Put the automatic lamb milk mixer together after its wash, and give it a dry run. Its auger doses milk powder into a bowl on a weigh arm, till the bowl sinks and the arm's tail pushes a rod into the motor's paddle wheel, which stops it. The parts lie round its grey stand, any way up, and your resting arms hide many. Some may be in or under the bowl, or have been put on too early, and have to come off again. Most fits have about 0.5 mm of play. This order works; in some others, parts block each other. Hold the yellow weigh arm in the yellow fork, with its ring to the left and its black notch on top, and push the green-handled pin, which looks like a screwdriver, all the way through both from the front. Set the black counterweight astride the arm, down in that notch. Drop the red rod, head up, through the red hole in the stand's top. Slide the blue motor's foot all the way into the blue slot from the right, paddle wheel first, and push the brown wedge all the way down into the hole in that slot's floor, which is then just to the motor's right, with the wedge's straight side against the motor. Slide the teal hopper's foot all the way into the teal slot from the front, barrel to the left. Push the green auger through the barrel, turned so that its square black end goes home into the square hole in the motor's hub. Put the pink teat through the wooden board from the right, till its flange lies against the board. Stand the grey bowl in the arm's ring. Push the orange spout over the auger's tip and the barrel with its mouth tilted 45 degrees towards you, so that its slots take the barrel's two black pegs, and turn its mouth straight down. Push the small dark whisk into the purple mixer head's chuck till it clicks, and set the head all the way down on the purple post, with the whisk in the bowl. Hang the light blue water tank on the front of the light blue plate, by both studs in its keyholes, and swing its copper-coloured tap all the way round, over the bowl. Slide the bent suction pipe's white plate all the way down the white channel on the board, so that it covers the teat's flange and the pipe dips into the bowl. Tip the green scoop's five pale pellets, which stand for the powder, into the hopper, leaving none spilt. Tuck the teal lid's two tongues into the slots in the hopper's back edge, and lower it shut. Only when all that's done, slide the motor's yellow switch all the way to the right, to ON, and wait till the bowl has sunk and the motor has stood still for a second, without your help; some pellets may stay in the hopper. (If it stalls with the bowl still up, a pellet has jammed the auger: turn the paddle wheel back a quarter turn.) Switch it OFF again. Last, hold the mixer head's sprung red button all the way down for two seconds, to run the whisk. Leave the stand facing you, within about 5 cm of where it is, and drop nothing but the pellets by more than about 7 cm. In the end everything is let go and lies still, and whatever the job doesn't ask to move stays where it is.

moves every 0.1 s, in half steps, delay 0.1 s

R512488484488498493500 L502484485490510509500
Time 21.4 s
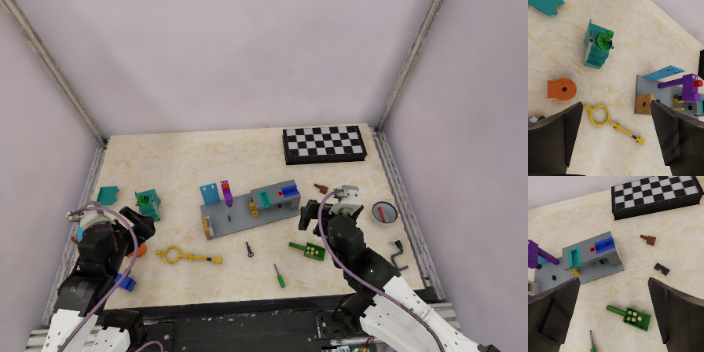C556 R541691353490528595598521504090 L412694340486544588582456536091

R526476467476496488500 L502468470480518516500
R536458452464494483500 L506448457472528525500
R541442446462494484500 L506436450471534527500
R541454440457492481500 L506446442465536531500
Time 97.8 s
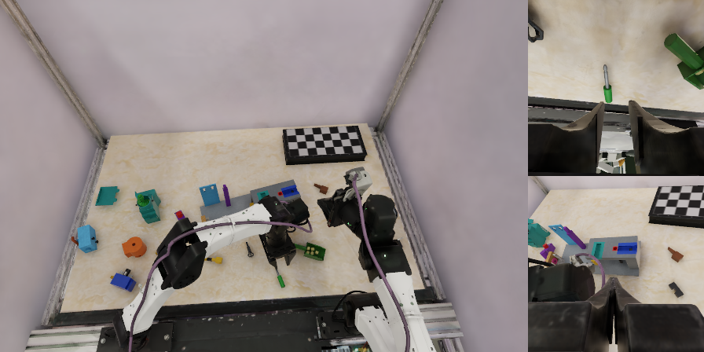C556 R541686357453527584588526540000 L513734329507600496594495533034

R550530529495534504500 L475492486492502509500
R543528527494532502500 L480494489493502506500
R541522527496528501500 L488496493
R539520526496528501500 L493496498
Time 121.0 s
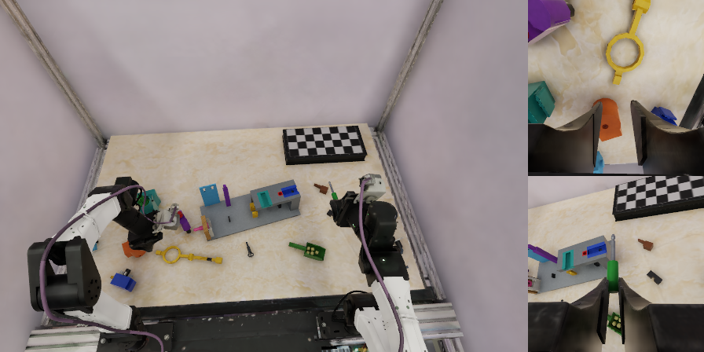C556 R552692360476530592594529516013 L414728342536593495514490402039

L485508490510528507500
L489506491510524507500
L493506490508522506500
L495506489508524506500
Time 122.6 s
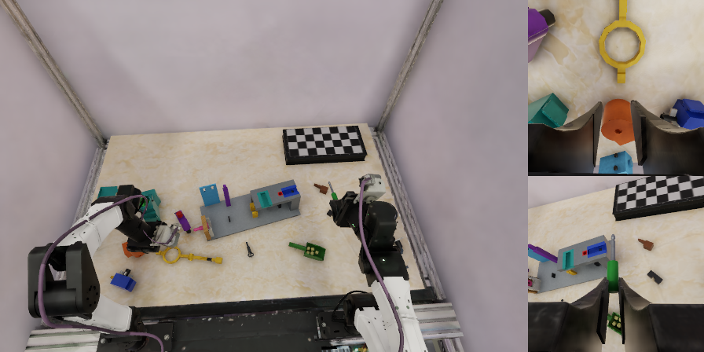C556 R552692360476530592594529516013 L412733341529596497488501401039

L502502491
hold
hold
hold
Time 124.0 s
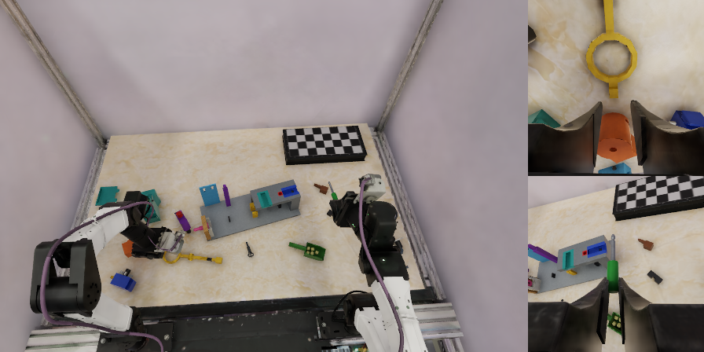C556 R552692360476530592594529516013 L414739339529596494485499401039

L508524512501494498500
L508524512
L508524512501494498500
L507522510501494498500
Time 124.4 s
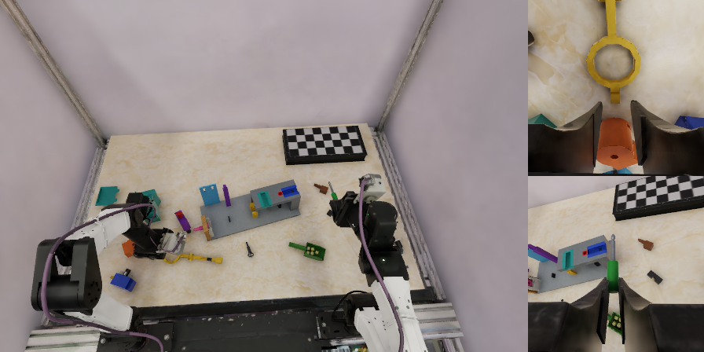C556 R552692360476530592594529516013 L415741339529596495485500401039

L505518509
L505512511
L503510510
L504510507
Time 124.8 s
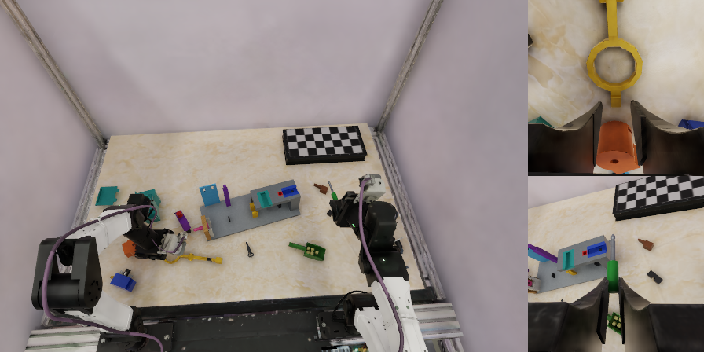C556 R552692360476530592594529516013 L415742340529596496485500401039

L504510507
L504510505
L504506505
L503502503
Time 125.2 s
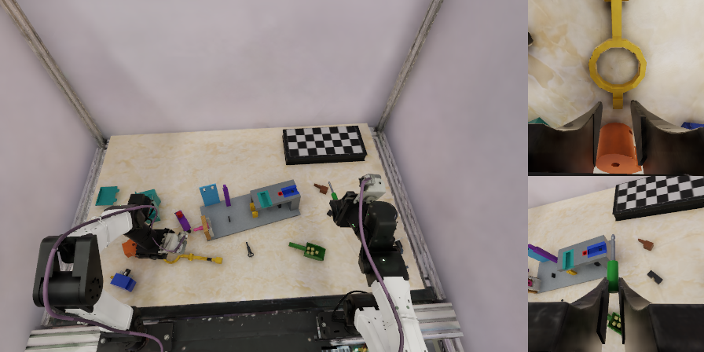C556 R552692360476530592594529516013 L415744340529596496487500401039

L505500503
L504498501
hold
hold
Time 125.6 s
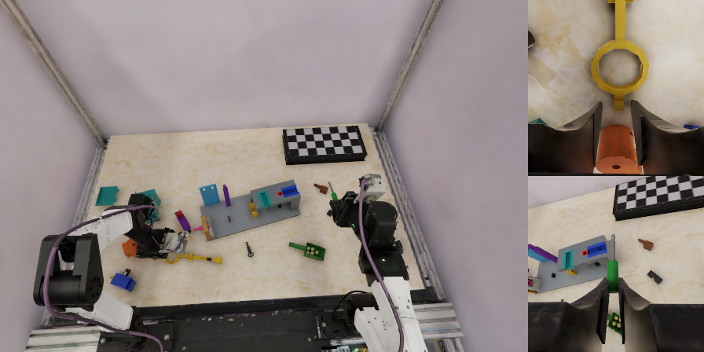C556 R552692360476530592594529516013 L416744341530595497488500401039

hold
hold
hold
L500500500500502500461
L498500501500502500461
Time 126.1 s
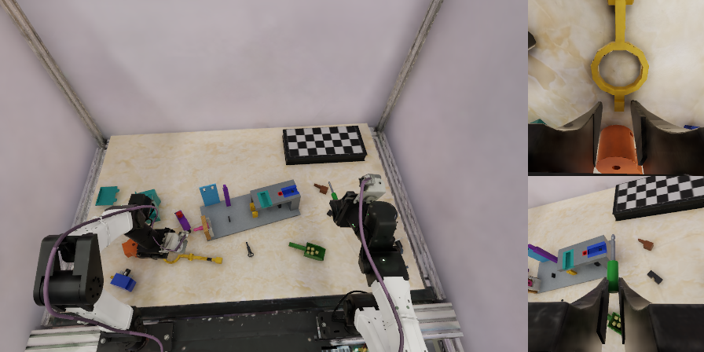C556 R552692360476530592594529516013 L416744341530595497487500401033

L498500501500502500475
L498498501500502500490
L498498501500502500489
L500498500500500500489
L500500500
hold
L500500500
hold
R477504484497498497490
R453508466494496493490 L500500500
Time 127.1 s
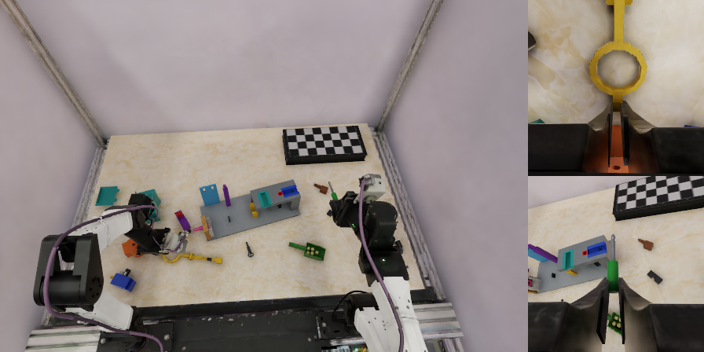C556 R552692360475530592594529516013 L416744341530595497487500401012

R435512450490496493490 L498498501
R443526442489502491490
R463538444488512487490 L500500500
R475546449490516486490
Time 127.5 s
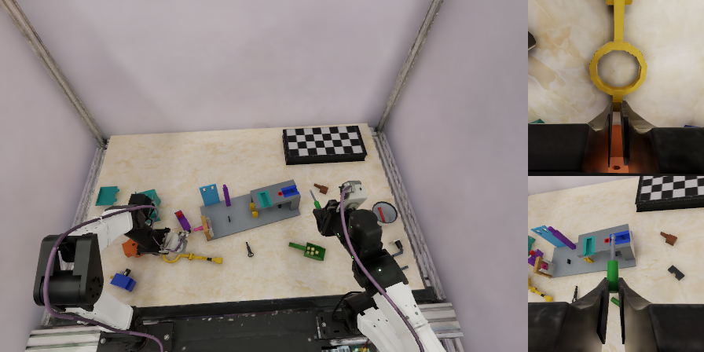C556 R538692351466530589593527527013 L416744341530595497487500401012

R480566452487518483490
R486578454489520482490
R487584456490522480490
R488586460494522479490
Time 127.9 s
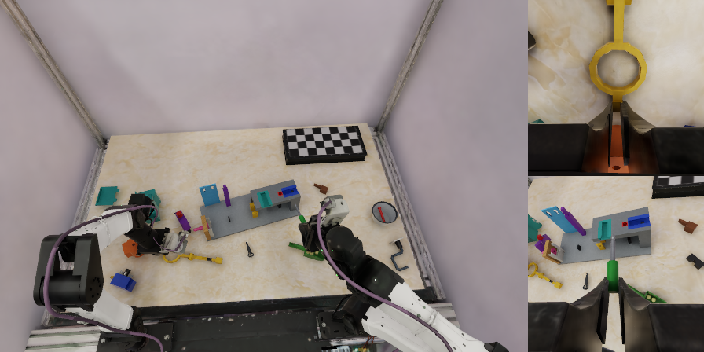C556 R528696342463534587592525529013 L416744341530595497487500401012

R490584465498522480490
R497580474501522481490
R496574478506520484490 L500476500
R488568481509518487490 L500454500
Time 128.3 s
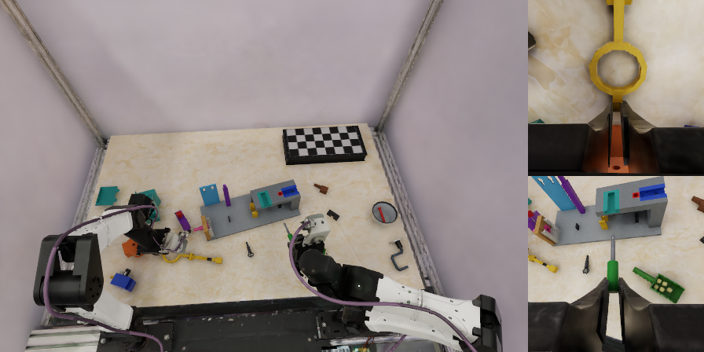C556 R522707334466539586594517529013 L416744340530595496487500401012

R480570483511516488490 L502428499498498501490
R477574484513514488490 L506406507503494503490
R486564494514514492490 L525400501504488505490
R489550499516512497490 L543406491500484508490
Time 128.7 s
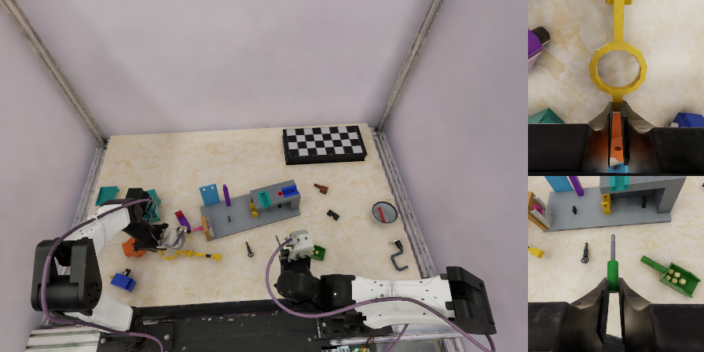C556 R515718329470540587595509529013 L416736341530595496488500401012

R498532507515512500490 L545426483496482509490
R500518508513510502490 L551440483495476510490
R503518510513510500490 L554448486497472511490
R509524508512508497490 L564450490500472513490
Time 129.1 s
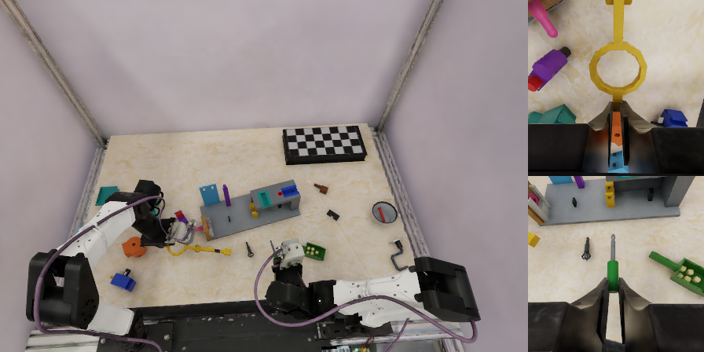C556 R512724328471537588595507529013 L426726340528596496490499400012

R510528507510506493490 L572454496501472512490
R513524509510506491490 L575458501503470512490
R513520509510506491490 L574466503505468511490
R515522508510506491490 L579476506503468512490
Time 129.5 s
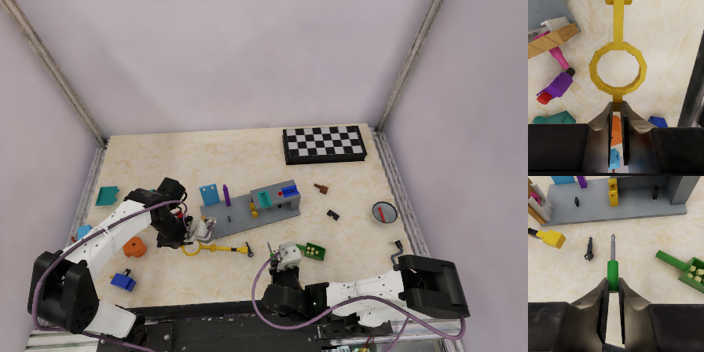C556 R510727328470535589595509528013 L439720338525597496496497400012

R517524509511504488490 L580488510503468512490
R519526509511504486490 L581492514503468510490
R520522511511504486490 L583496519505468509490
R518518513511506488490 L587496527509468508490
